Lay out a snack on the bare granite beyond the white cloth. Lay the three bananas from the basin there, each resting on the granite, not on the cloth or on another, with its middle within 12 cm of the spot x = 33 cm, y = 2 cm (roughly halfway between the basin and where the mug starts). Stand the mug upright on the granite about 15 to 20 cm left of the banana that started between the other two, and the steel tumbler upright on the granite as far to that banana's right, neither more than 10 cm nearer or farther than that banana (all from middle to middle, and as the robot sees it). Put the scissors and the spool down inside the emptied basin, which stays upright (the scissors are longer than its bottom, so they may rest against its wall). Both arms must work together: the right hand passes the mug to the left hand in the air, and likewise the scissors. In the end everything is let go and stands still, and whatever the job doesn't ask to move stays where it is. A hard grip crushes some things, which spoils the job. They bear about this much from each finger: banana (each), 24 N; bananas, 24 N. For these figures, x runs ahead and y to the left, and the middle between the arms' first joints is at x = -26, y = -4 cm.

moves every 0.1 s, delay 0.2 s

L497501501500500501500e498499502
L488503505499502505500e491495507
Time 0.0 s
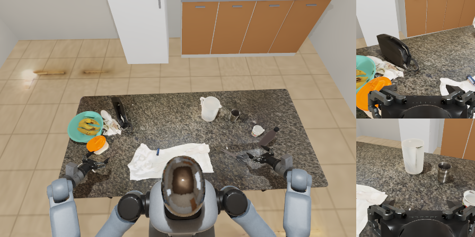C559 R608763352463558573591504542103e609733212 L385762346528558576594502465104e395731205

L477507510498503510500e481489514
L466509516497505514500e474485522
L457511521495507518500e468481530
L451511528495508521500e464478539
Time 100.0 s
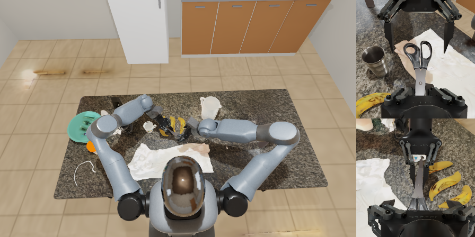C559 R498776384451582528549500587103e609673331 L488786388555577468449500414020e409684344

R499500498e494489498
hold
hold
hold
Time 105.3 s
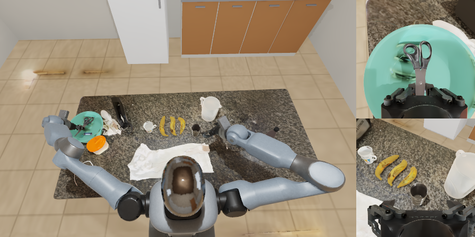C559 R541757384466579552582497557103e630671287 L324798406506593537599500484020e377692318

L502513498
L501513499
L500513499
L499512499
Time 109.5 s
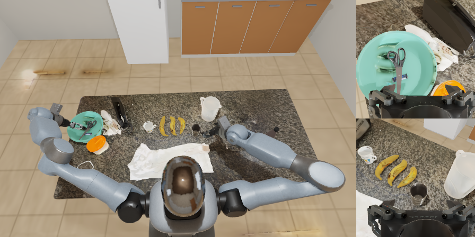C559 R541757384466579552582497557103e630671287 L336771394517595528595491471102e378673307

hold
hold
hold
hold
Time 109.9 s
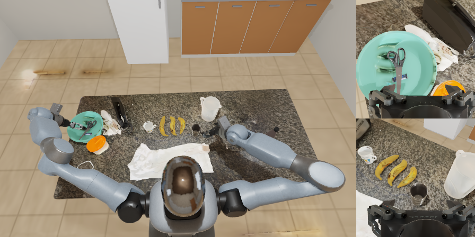C559 R541757384466579552582497557103e630671287 L336771394517595528595491471102e378673307

hold
hold
hold
hold
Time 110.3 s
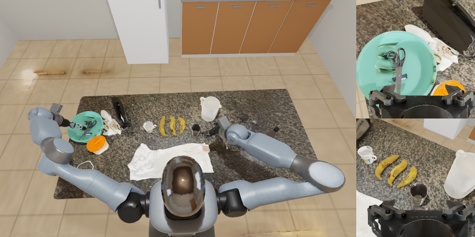C559 R541757384466579552582497557103e630671287 L336771394517595528595491471102e378672307

done
